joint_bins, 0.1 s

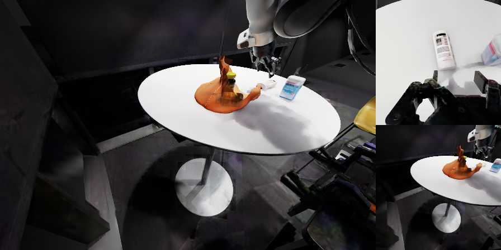R joints -2 26 4 -110 -47 124 -46, 615 -115 91, 0 -60 -80, -98 16 -12, 68. Camera 288 515 259, 65 -44 -62, -53 -85 4

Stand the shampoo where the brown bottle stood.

129 130 127 129 123 127 126 199
